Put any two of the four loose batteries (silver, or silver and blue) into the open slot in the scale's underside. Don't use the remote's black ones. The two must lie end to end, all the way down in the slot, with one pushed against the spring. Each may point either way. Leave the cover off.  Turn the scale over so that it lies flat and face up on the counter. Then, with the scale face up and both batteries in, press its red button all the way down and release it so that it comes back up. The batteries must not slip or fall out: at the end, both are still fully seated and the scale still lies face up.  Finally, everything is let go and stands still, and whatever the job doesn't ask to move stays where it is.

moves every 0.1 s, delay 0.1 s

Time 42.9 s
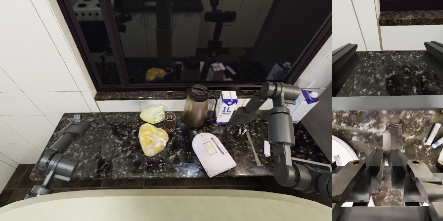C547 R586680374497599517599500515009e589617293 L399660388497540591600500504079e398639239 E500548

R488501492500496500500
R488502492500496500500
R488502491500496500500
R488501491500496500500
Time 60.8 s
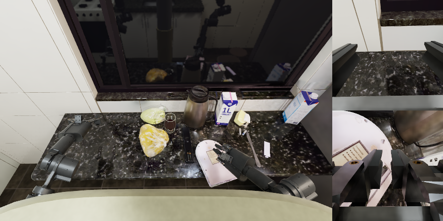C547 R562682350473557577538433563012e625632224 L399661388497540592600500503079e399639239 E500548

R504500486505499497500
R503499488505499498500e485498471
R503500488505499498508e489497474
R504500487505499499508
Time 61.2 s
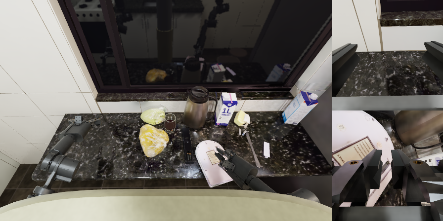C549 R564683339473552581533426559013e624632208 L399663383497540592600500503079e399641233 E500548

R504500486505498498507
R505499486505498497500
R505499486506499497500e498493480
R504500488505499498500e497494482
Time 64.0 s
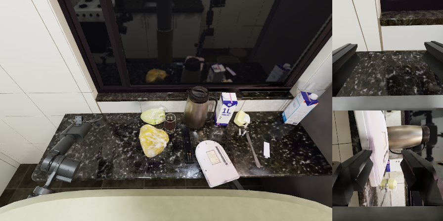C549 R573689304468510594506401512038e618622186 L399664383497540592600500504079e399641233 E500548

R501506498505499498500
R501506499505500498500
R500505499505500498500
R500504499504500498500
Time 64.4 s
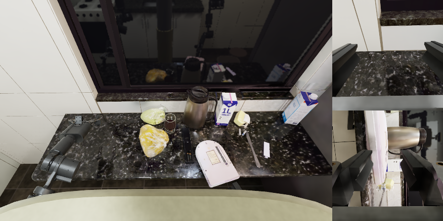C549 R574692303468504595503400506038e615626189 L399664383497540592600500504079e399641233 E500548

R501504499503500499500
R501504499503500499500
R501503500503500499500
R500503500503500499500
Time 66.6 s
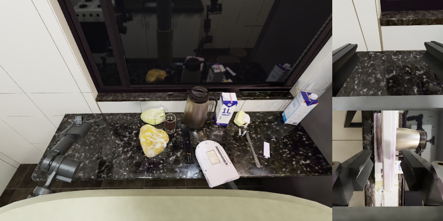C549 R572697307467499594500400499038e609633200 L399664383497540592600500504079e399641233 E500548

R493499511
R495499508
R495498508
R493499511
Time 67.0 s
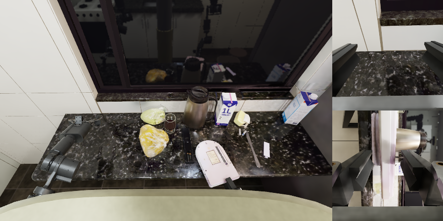C549 R570697311467499594500400499038e608633201 L399664383497540592600500504079e399641233 E500548

R494499509
R498499504
hold
R500499500500500500462
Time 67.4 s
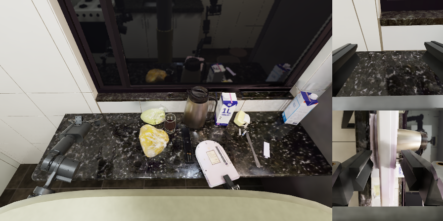C549 R568696313467499594500400499038e607634203 L399664383497540592600500504079e399641233 E500548

R500499500500500500462
R500500500500500500473
R500500500500500500481
R500499500500500500481
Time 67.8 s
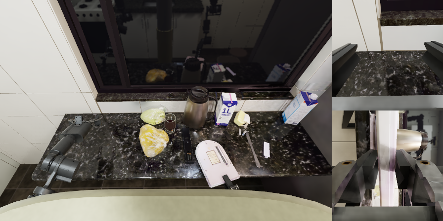C549 R568697313467499594500400499020e607634202 L399664383497540592600500504079e399641233 E500548

R500499500500500500481
R500494500
R500488500
R500485500
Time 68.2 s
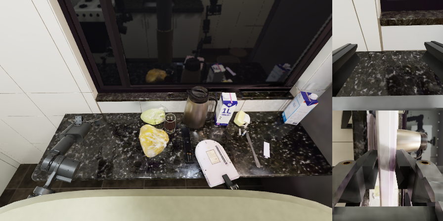C549 R568695314467499594500400499020e608633201 L399664383497540592600500504079e399641233 E500548

R500485500500501504490
R500485500499502508490
R500489500498502507490
R500489500497502510490
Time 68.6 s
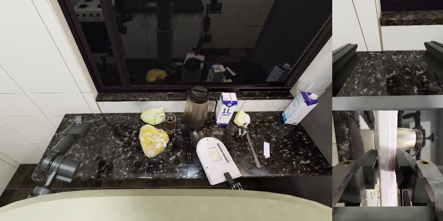C549 R568689314469498595507400500020e609631197 L399664383497540592600500504079e399641233 E500548

R500487500497503516490
R500491500498502511490
R501492500497502511490
R500489500496502516490
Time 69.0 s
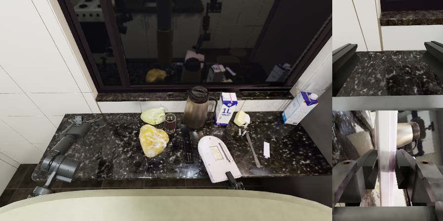C549 R568685314472497596524403504020e610630194 L399664383497540592600500504079e399641233 E500548

R500488500496501518490
R499489500495501518490
R500490501495501518490
R500491500495501519490
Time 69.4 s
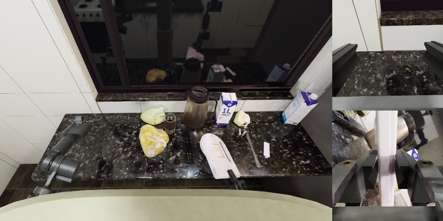C549 R568681314475496597549413509020e611628192 L399664383497540592600500504079e399641233 E500548

R500492500496501519490
R499493500496501519490
R499493500496501518490
R499494501496501518490
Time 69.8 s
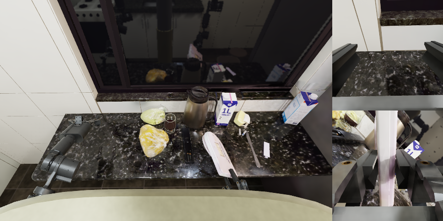C549 R568678314478496597572432514020e613627191 L399664383497540592600500504079e399641233 E500548

R499496500496501519490
R499496500496501519490
R498497501496501519490
R498498501496501519490
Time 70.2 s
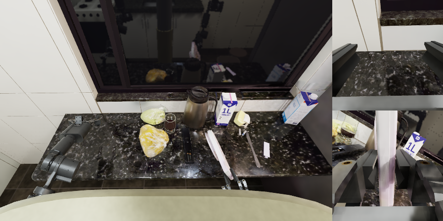C549 R567676314480497598588455516020e614627192 L399664383497540592600500504079e399641233 E500548

R499499500497501518490
R499499500497501518490
R498500501497501519490
R498501501497501519490
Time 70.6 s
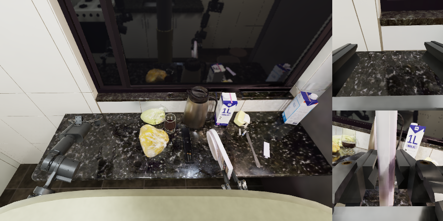C549 R567676314483497598597483516020e614628193 L399664383497540592600500504079e399641233 E500548

R498501500497501519490
R498500500497501519490
R497500501498501519490
R497500501498501519490
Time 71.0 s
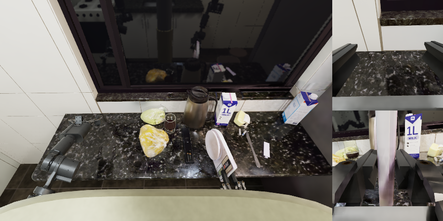C549 R566677314485497599598512515020e614629195 L399664383497540592600500504079e399641233 E500548

R498500501498501519490
R498501500498501519490
R497502501498501519490
R497503501498501518490
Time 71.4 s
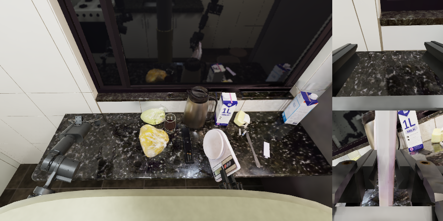C549 R565678314488496599591540513020e612630197 L399664383497540592600500504079e399641233 E500548

R497504501498501518490
R497505500498501519490
R497506500498501519490
R497506501498501519490
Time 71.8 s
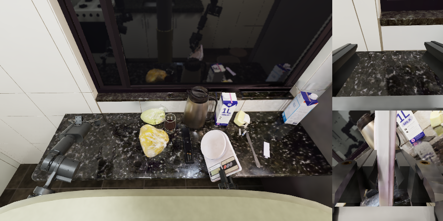C549 R564680314491496599576564509020e610631199 L399664383497540592600500504079e399641233 E500548

R497507501499501519490
R497508501499501519490
R497508501499501519490
R497509501499501519490
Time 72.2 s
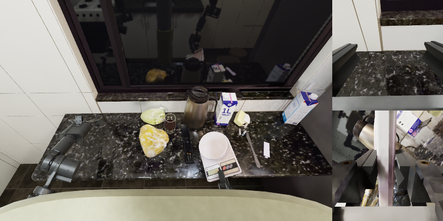C549 R563684314493497600554584507020e607633203 L399664383497540592600500504079e399641233 E500548

R496509502499501518490
R496509501499501517490
R498505501500501511490
R499505501500500509490
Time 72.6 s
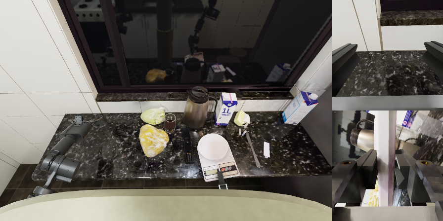C549 R562688315496497600531595504020e603635207 L399664383497540592600500504079e399641233 E500548

R498506501499500511490
R498507500499501511490e491501502
R498504500499501507490
R498503501499500505490
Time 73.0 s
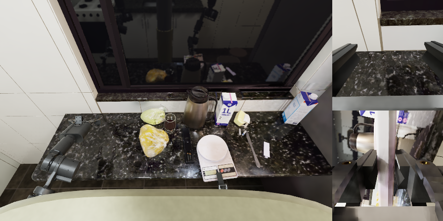C549 R561691315496497600517599503020e600636209 L399664383497540592600500504079e399641233 E500548

R499504500499500507490
R499505500499501508490
R499504500499501507490
R499504501500500506490
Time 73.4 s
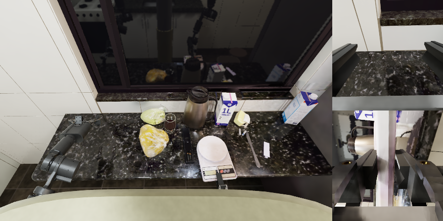C549 R561693315498499600507600501020e598636210 L399664383497540592600500504079e399641233 E500548

R499503501500500504490
R499502501
R499502500
R500503500
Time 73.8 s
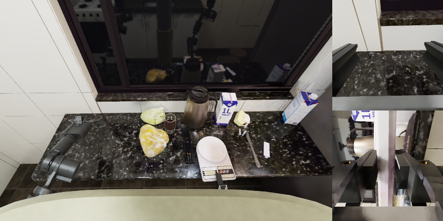C549 R560694315498499600502600501020e597636211 L399664383497540591600500504079e399641233 E500548

R500503500
R500503500500500501490
R499503500
R499503501
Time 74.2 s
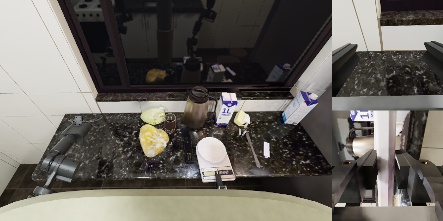C549 R560696315498499600502600501020e596637213 L399664383497540591600500504079e399641233 E500548

R499503501
R500503500500500501490
hold
hold
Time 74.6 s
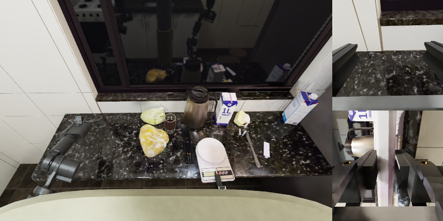C549 R560697315498499600501600501020e594637214 L399664383497540591600500504079e399641233 E500548

hold
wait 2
R500502501
R500504500
R500504500
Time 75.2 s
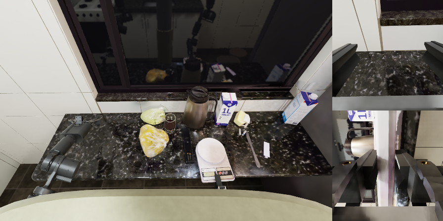C549 R560698315498499600501600501020e594637215 L399664383497540591600500504079e399641233 E500548

R500504500
R500502501
R499500501
R500500500500500500514
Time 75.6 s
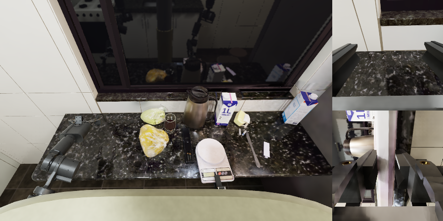C549 R560699315498499600501600501020e592638217 L399664383497540591600500504079e399641233 E500548

R500500500500500500513
R500500500500500500512
R500500500500500500505
hold
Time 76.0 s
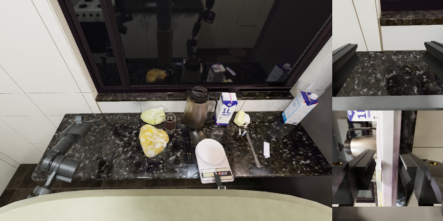C549 R560699315498499600500600501030e592638217 L399664383497540591600500504079e399641233 E500548

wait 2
R500500495
R500500491
R500499492
R500500492
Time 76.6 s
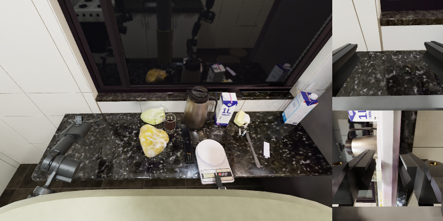C549 R560699313498498600500600502030e592638217 L399664383497540591600500504079e399641233 E500548

R500500492
R500499493
R500500495
R500500495
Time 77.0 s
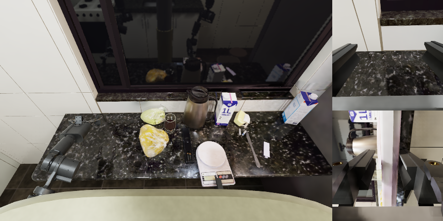C549 R560699311498498600500600502030e592637215 L399664383497540591600500504079e399641233 E500548

R500500495
R500500495
R500499496
R500500496
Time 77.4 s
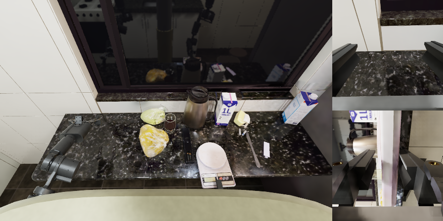C549 R560699309498498600500600502030e592637215 L399664383497540591600500504079e399641233 E500548

R500500495
R500499496
R500500496
R500500496
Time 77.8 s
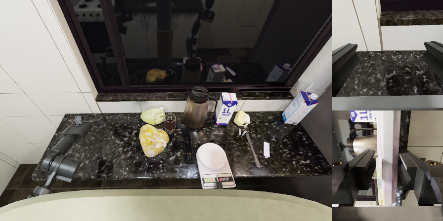C549 R560699307498499600500600501030e591637214 L399664383497540591600500504079e399641233 E500548

R500500496
R500500496
R500500496
R500500496
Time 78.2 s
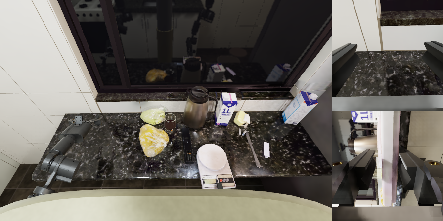C549 R560699305498498600500600502030e591637213 L399664383497540591600500504079e399641233 E500548

R500500498
hold
hold
hold
R500493500
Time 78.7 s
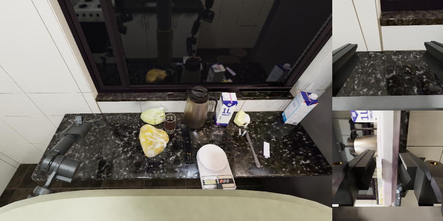C549 R560699305498498600500600502030e592637213 L399664383497540591600500504079e399641233 E500548

R501488501
R502486501
R502489501
R501494506
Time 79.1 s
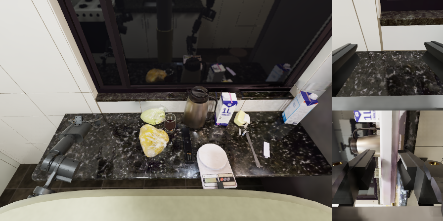C549 R560694305498498600500600502030e596636208 L399664383497540591600500504079e399641233 E500548

R500498510
R500499509
R500499509
R501500509
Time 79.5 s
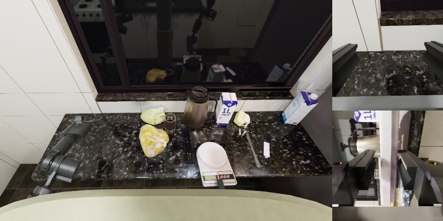C549 R560694308498499600500600501030e597635208 L399664383497540591600500504079e399641233 E500548

R501500509
R500500508
R500500507
R500500507
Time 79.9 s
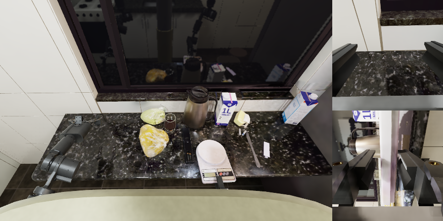C549 R560694311497499600500600501030e597636209 L399664383497540591600500504079e399641233 E500548

R500499507
R500499506
R500500505
R500500504
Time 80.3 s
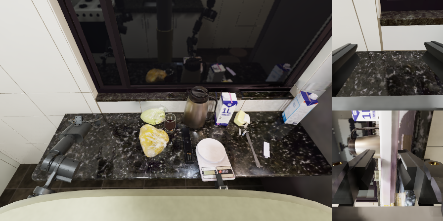C549 R560694314497499600500600501030e597636210 L399664383497540591600500504079e399641233 E500548

R500500503
R500499503
R500499504
R500500505
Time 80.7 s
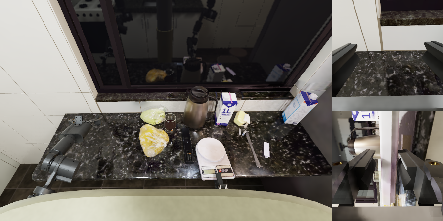C549 R560694315497499600500600501030e597636211 L399664383497540591600500504079e399641233 E500548

R501500504
R501500504
R500499504
R500499504
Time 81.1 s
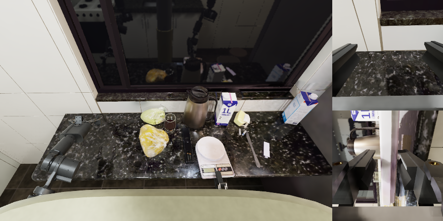C549 R560694317497499600500600501030e597637212 L399664383497540591600500504079e399641233 E500548

R500500504
R500500504
R500500502
hold
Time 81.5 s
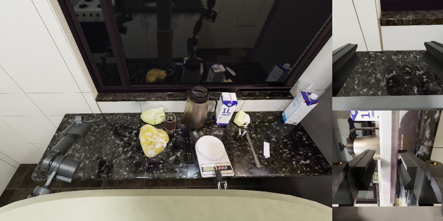C549 R560694318497499600500600501030e597637213 L399664383497540591600500504079e399641233 E500548

hold
hold
R501495497
R500491493499500501500
R501493494
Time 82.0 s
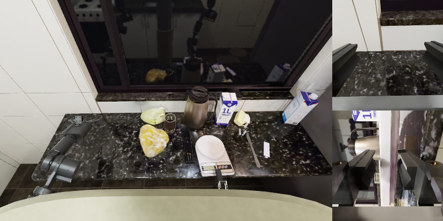C549 R560692318498499600500600501030e599636211 L399664383497540591600500504079e399641233 E500548

R501493499495500504500
R500489503491500506500
R501489502491500506500
R502495503492501507500
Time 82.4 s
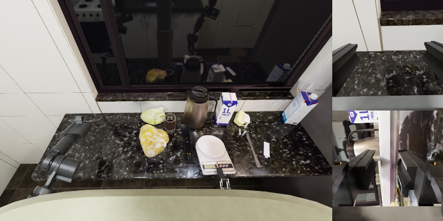C549 R560688319498507600494600493030e604634204 L399664383497540591600500504079e399641233 E500548

R503498505492502507500
R502499506493502507500
R501499503495501505500
R501500503496500503500
